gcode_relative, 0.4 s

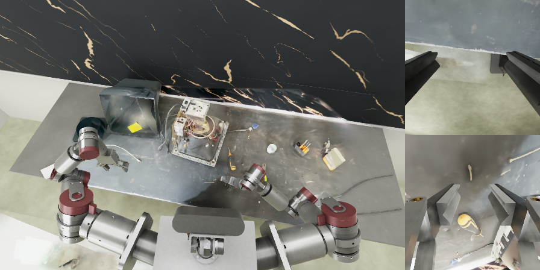R 354 -121 53, 38 15 -91, 24 94 25, 39. L 309 464 241, -2 0 -100, -1 -100 0, 82. Camera -101 10 1308, 52 2 -85, 6 -100 1

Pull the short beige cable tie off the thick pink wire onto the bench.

T1 G91 G1 X-0.6 Y-19.7 Z68.7 A0.0 B0.0 C0.0 S40.0
